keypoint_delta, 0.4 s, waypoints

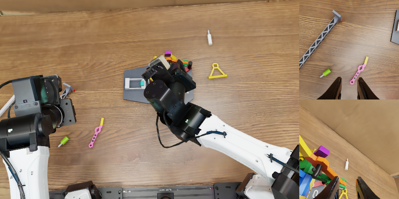R 57 671 339, 14 31 94, 72 -68 12, 21. L -267 664 202, -9 90 44, 98 0 19, 19. Camera 900, -3 94 33, 100 4 0

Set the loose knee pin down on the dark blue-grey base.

R599482621473570452499598457 L500500500496500499504500501
